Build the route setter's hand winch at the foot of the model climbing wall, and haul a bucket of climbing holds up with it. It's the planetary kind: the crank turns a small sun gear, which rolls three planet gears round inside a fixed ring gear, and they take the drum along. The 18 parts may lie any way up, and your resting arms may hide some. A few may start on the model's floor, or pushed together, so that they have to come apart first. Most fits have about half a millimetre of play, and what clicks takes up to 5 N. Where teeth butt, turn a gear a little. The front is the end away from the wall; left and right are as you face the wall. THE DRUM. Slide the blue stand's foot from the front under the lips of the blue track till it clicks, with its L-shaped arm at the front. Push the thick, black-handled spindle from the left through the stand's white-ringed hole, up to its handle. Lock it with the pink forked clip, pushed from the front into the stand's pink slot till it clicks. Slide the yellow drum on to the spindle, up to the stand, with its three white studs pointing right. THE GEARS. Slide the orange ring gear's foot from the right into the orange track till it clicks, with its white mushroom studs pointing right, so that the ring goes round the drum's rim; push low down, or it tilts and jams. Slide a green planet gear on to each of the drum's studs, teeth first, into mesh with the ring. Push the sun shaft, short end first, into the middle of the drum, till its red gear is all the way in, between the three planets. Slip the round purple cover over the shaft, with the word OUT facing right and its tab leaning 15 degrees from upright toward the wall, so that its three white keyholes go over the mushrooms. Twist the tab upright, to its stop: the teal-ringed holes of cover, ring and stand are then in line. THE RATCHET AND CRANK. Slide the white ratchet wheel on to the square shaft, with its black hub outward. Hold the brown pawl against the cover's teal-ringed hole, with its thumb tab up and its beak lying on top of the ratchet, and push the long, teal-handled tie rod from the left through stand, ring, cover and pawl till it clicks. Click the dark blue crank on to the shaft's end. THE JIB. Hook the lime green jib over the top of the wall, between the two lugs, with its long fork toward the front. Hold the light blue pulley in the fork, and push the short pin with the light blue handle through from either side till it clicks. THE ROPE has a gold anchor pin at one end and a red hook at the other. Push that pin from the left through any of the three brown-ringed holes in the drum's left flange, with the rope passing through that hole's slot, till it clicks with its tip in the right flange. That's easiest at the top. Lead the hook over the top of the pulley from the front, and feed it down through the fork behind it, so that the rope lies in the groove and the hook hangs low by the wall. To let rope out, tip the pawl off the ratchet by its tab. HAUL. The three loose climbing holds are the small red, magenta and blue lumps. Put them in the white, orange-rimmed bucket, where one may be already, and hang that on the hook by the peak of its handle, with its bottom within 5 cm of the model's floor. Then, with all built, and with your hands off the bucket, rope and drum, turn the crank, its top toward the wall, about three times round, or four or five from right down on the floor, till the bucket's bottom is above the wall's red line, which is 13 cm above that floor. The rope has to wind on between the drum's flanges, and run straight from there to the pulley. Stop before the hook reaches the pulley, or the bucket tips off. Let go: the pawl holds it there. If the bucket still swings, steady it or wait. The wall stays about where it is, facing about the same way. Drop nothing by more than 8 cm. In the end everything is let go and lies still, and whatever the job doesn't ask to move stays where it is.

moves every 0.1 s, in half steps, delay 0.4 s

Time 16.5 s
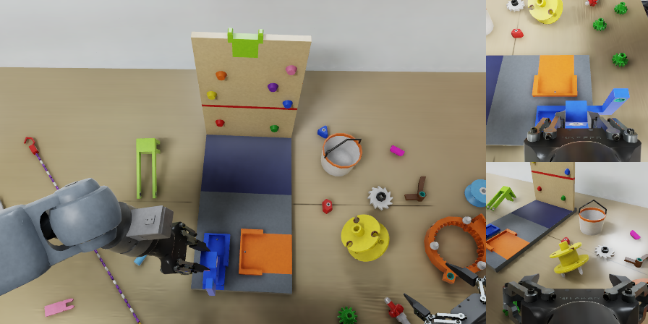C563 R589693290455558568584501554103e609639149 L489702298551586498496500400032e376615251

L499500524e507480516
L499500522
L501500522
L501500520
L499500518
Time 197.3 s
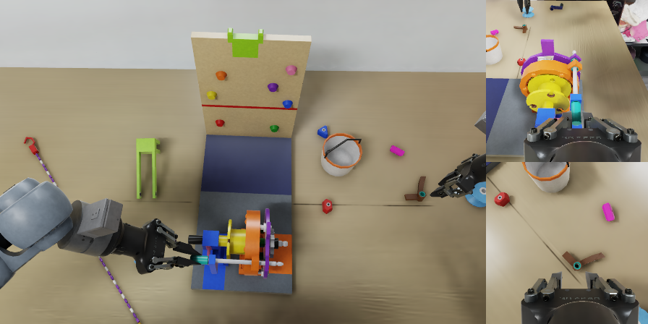C563 R612708340479597509566507574035e638600249 L486689294570571496496498400015e372627231

hold
R494526502
R488552505500498502500
R486558503
R490550505
R492540506
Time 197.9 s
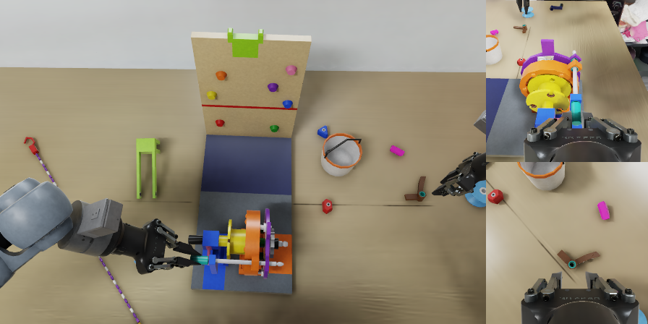C563 R613709341480598510567506574035e638600251 L486689294570571495496498400015e371627232

R490536503
R496520502
R496506500
R498498504502500502465
R498498502502500502465
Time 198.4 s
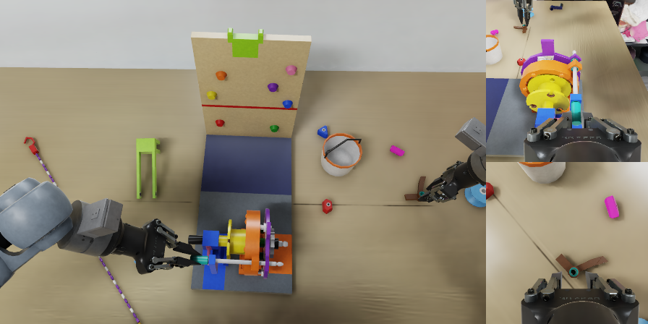C563 R610722342479597509566507575035e636604255 L486689294570571495496498400015e371626232

R500500500500500500476
R500500500500500500483e498492506
R498500500500500500483
R500500500500498500483
hold
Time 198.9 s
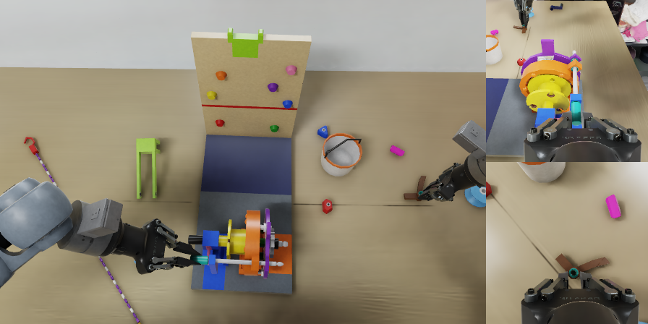C563 R610723342479597510566507575018e635605256 L486689294570571495496498400015e371626232

hold
R500476500
R500452500
R498436504
R498436502
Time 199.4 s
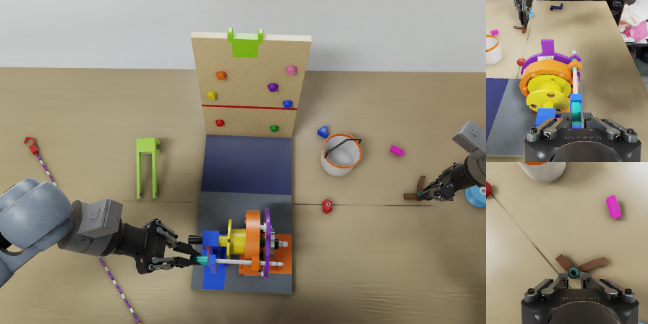C563 R610723342479597510566507575018e635604256 L486689294570571495496498400015e371626232

R498460502
R498486502
hold
hold
hold
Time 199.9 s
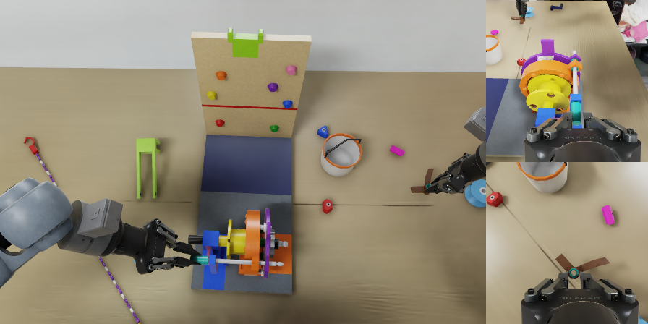C563 R610711342479597510566507575018e637600253 L486689294570571495496498400015e371626232

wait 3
R467492480503500518490
R436484460506500536490
R417480443507500549490
R404478436507498553490
R402478434507498555490
R404478436507498555490
R406478434507498553490
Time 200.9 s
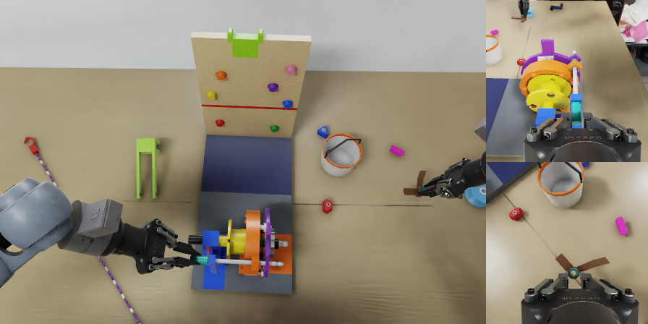C563 R599707336457589514563519575018e640602245 L486689294570571495496498400015e371626232

R406478434507498553490
R404480432507498555490
R406482432505498552490e500532494
R408484430505498552490e498538504
R406478434507498555490
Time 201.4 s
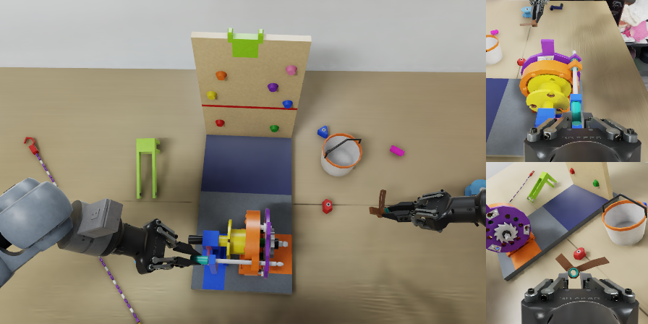C563 R574699320419556519546540579018e644607233 L486689294570571495496498400015e371626232

R406484432505498552490
R406482432505498552490
R423488441503498542490
R441494454502498532490
R454490469502500528490e484562503
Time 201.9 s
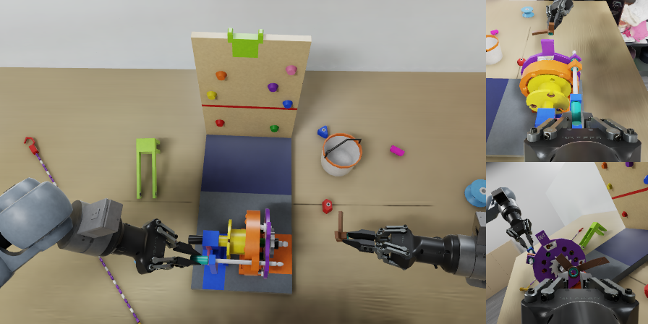C563 R549692305402509520522551583018e643616235 L486689294570571495496498400015e371626232

R458492473503500524490e484564495
R479498485501502514490
R496504496
R504504504
R502502504
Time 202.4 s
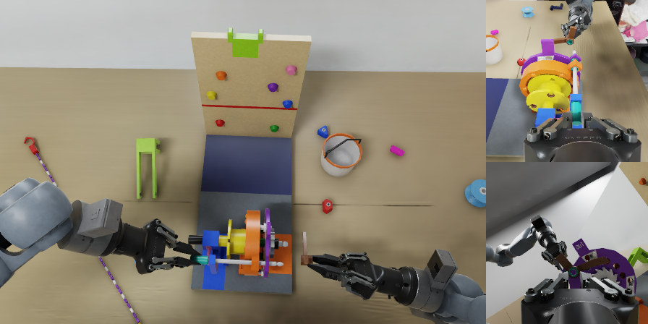C563 R533687293404477518504552585018e638629241 L486689294570571495496498400015e371626232

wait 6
R494502500502500502490
R488504501
R478502499
R476500501e497520490
R482498497e499516486
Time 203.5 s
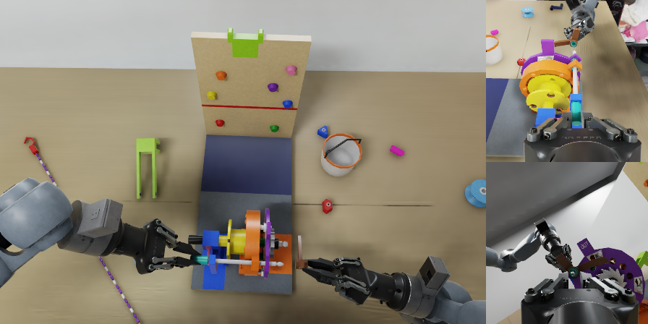C563 R533688293405475519503552585018e637632241 L486689294570571495496498400015e371626232

R494496498
R498500496
R498498496
hold
hold
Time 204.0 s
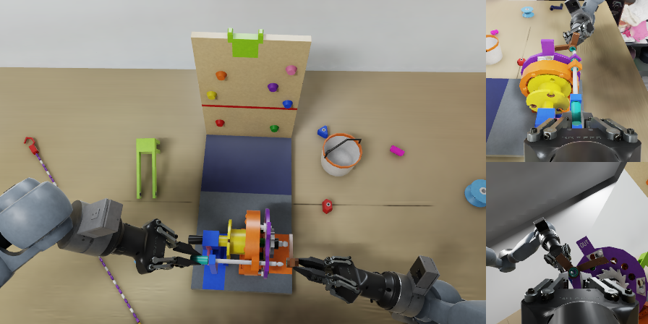C563 R529688293405474519503552586018e637636240 L486689294570571495496498400015e371626232

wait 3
R498500500500498502490
R496500498
R494500500
R492500502
R488500499e497518486
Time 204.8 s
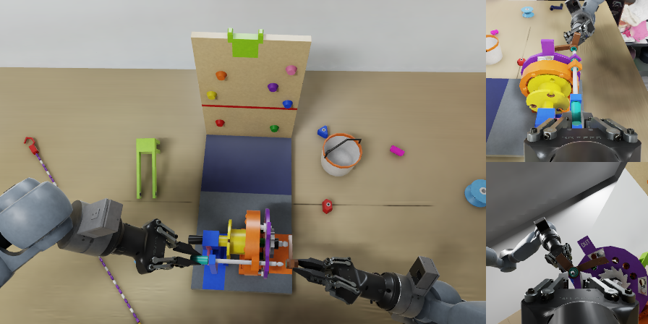C563 R528688293405474518502552585018e637636240 L486689294570571495496498400015e371626232

R486498497e497520482
R488498499
R488498499
R486498499
R490498497
